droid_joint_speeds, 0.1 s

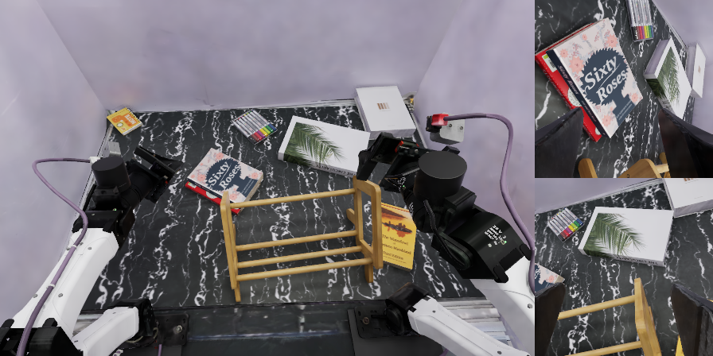R joints 30 42 61 -35 31 24, 249 -241 335, 97 -3 -24, -9 -97 -24, 93. L joints -1 60 38 -3 11 -54, 340 239 190, 89 -20 -42, 24 -59 78, 66. Camera -119 4 830, 56 -1 -83, -4 -100 -2

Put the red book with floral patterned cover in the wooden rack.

[0.00, 0.00, 0.00, 0.00, 0.00, 0.00, 0.01, -0.02, 0.39, -0.29, 0.67, 0.26, -0.43, 0.35]
